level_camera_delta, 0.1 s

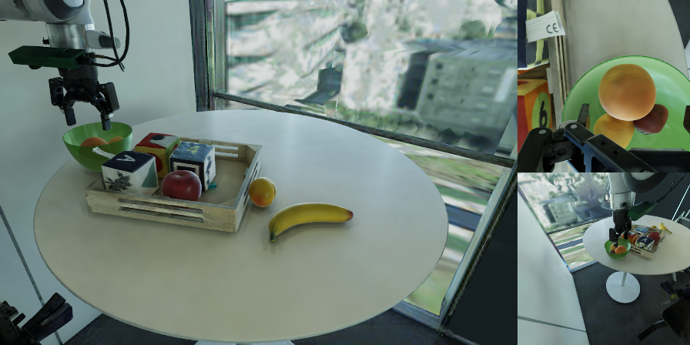R -378 289 692, -1 100 -8, -97 0 22, 88. Camera 398, 2 50 87, 100 -3 0

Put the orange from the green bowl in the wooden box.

R503520502496491501494
